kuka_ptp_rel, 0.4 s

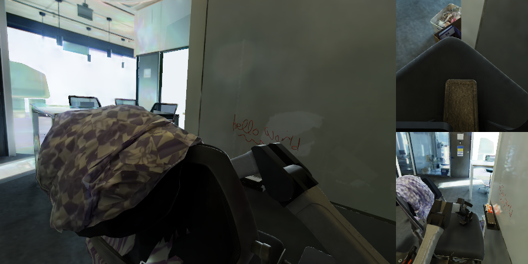R joints -8 146 115 -18 19 20, 595 -123 -2, 57 -41 -71, -58 -81 0, 74. Camera 117 395 434, 67 -73 -15, -73 -68 7

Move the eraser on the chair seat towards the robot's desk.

PTP_REL {A1 0.02, A2 -0.31, A3 -0.56, A4 0.36, A5 0.03, A6 -0.04}
GRIP(73.8)
